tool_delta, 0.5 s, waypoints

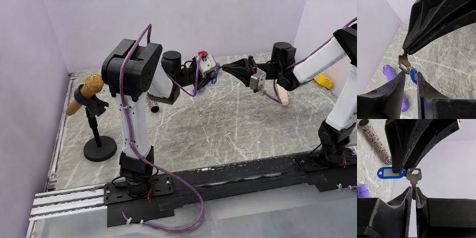R 166 493 849, -100 3 -2, -3 -100 6, 6. L 120 509 843, 89 0 46, 39 53 -75, 19. Camera 687, 0 65 76, 100 1 0

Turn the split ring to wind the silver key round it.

R496502499499497498494 L497497498498499495493
